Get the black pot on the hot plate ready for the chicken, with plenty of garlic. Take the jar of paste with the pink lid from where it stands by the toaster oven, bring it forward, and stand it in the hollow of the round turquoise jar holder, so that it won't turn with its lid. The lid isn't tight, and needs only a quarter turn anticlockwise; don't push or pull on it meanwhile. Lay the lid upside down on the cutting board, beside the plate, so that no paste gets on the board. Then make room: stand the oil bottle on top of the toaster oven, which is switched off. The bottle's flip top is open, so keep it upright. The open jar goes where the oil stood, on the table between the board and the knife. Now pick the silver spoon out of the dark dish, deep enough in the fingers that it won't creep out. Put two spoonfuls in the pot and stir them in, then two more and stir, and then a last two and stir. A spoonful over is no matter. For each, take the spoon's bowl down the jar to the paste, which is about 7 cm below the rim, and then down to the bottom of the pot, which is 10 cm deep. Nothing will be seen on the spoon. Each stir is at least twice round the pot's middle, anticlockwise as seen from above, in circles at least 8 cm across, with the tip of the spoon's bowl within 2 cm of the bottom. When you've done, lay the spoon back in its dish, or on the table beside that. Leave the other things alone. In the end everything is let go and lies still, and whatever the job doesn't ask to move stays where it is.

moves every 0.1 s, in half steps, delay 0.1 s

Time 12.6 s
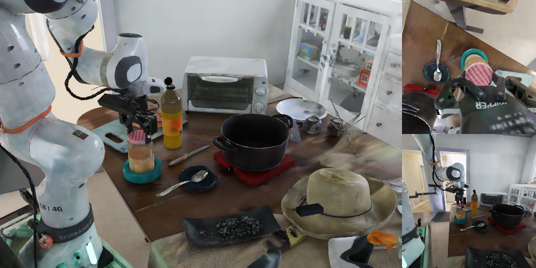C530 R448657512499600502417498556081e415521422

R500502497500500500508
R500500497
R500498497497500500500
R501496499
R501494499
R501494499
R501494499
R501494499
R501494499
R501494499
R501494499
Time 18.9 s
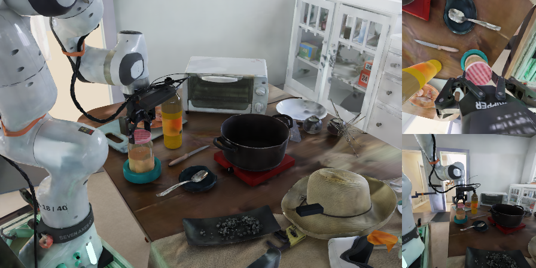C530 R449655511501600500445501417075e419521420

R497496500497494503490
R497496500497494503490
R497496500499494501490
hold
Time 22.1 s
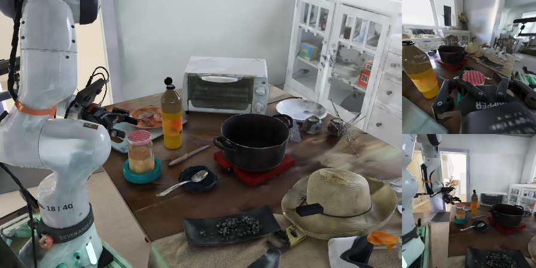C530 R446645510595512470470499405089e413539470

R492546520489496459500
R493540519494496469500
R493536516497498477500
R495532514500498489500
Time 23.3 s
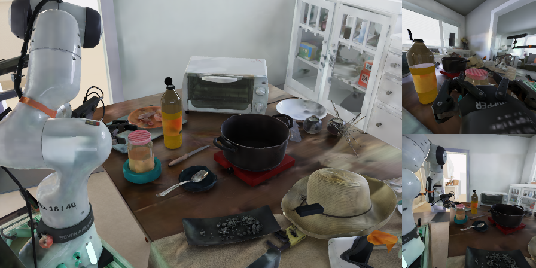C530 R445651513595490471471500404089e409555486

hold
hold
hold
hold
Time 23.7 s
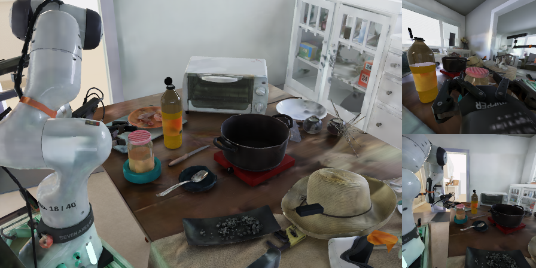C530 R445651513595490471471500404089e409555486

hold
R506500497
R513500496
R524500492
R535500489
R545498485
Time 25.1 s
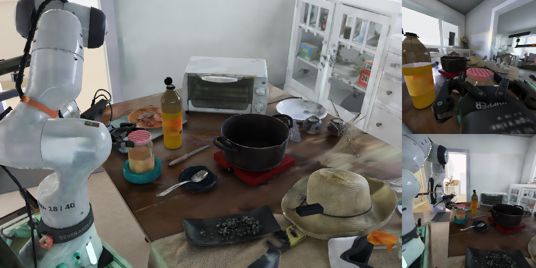C530 R452652511595491471471500404089e412554485

R513492490
R513492490
R510494493
R507496496
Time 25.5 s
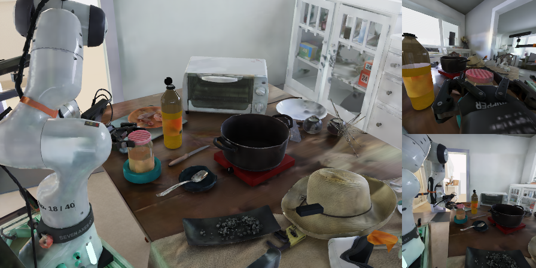C530 R453652510595491472471500404089e412553485

hold
hold
hold
R497502503
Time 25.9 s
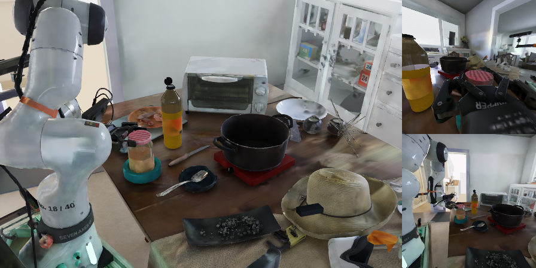C530 R454651510595491472472500404089e412552484

R497502503
R497502503
R497502503
R497502503
R497502503
R497502503
R497502503500500500460
R497502503500500500460
R499502501500500500460
R499502501500500500460
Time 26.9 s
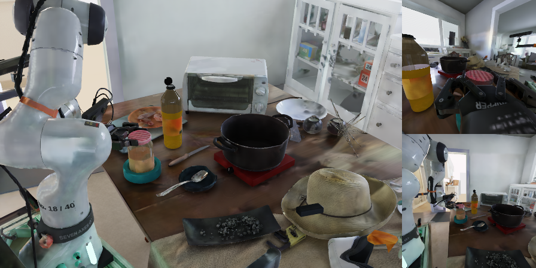C530 R454651510596491472472500404076e412552484

R499502501500500500460
R499502501500500500460
R499496501
R499490501
R499464501
R499438501
R495420511516496501490
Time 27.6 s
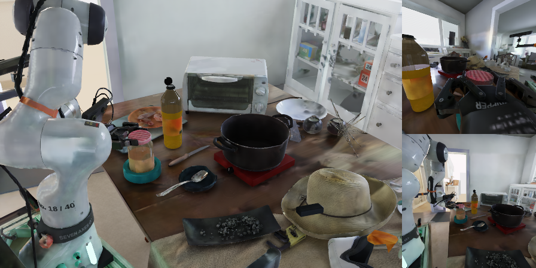C530 R454650511596492472472501404076e412550482

R492406520531494502490
R485410533555488503490
R482422541575484506490
R481440548589480508490
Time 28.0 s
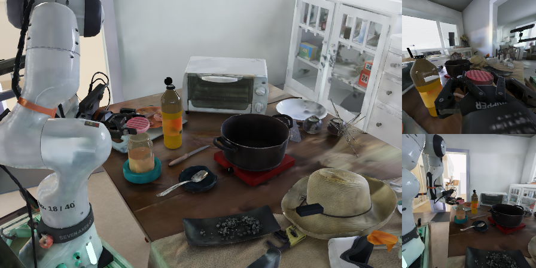C530 R451639519597501475475527407076e412542475

R481450554599480509490
R481462554605480509490
R481470557608482509490
R481482554609484511490
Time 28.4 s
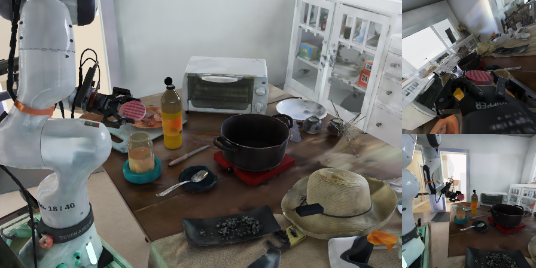C530 R448635529598515486480566427076e412536467

R481490554609488513490
R480504553611492518490
R483512553609494522490
R484524551608498526490
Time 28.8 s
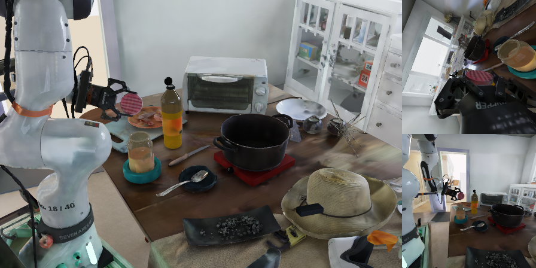C530 R443636540596526503476593473076e412532462

R491534550607502530490
R494546547603508538490
R497556547601510542490
R497568544597512549490
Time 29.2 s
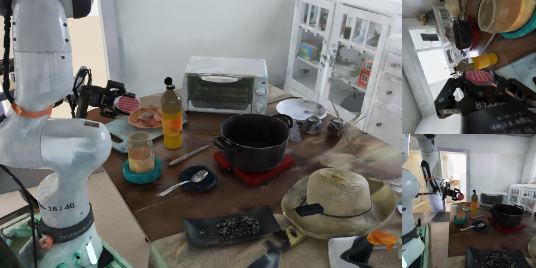C530 R440643550591537519459588525076e413532461

R495578543593514553490
R495590540587516559490
R497598538585516562490
R496604535578516558490
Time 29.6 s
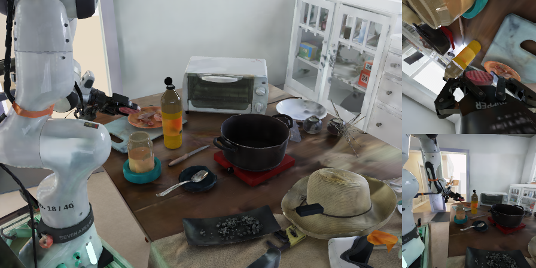C530 R438655558580549535441551563076e415533463

R498606531572516555490
R496606524556512546490
R495604520546510539490
R497596511530508526490
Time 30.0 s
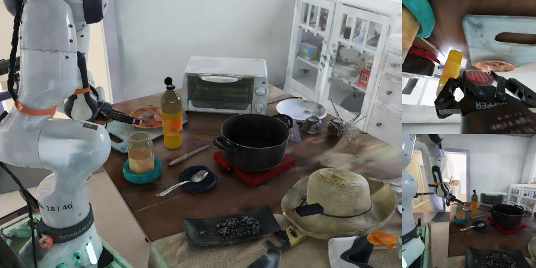C530 R437669563569554548437511577076e418537469

R499588510519506518490
R502568510510504510490
R504552510504502504490
R506532508
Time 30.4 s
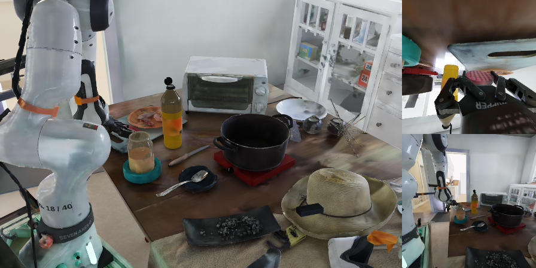C530 R436681564566555551438500579076e419542475

R507520507
R509510505
R510504504e510506507
R509502503
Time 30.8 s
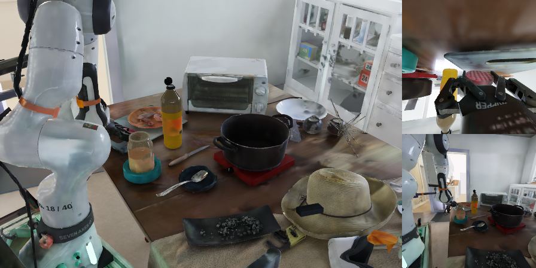C530 R435682564565556551438500579076e420544477

R510502501
R507502501
hold
hold
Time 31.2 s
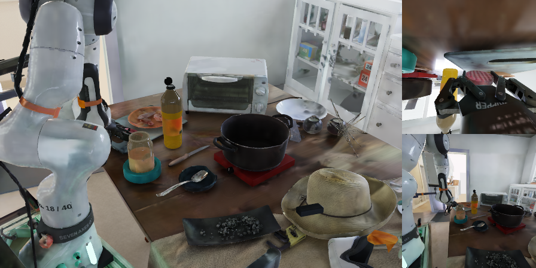C530 R437682564566555551439500579076e421544477

hold
hold
hold
hold
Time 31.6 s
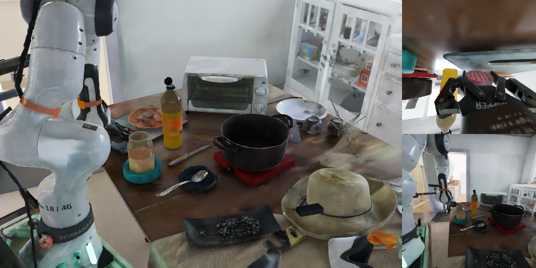C530 R436682565566555551439500579076e421545478

hold
R501498499500500500514
R501500499500500500513
R500498497500500500513
R499498499500500500507
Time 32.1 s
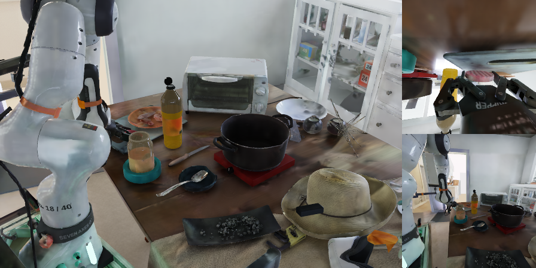C530 R437682565566555551439500579089e421545478

R497490497
R494480494
R493450487500504500500
R493422479500506500500
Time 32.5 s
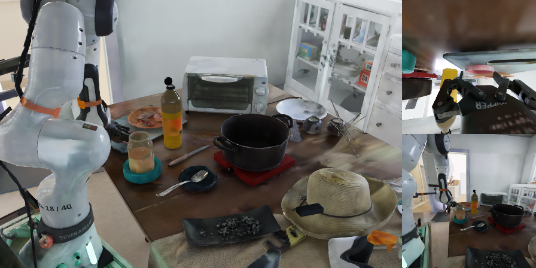C530 R436682565566554552438500579089e421543476

R521394464500522497500e497438428
R547376451500534494500
R577372441500546492500
R592376436500552489500
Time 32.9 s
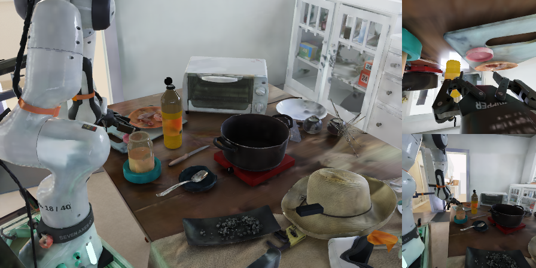C530 R442665562576551540454499589089e421538469

R586392439498548490500
R575408445498544493500
R556432456499534496500
R539450468499526499500
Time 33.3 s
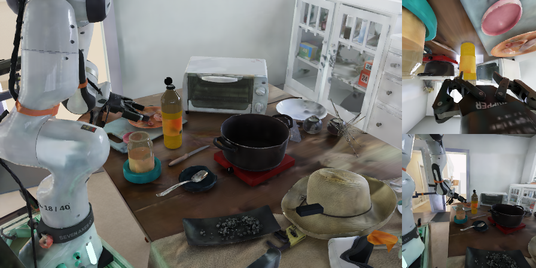C530 R453653556585547525472499596089e421534464

R521470478497516500500
R508482486496510501500
R501490487496506501500
R498492490496504501500
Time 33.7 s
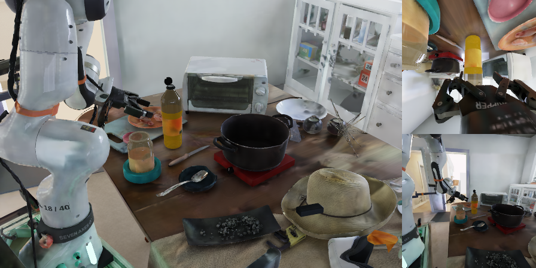C530 R456651555586546521477499597089e421533462

R498492490
R497492492
R498490493
R499490496
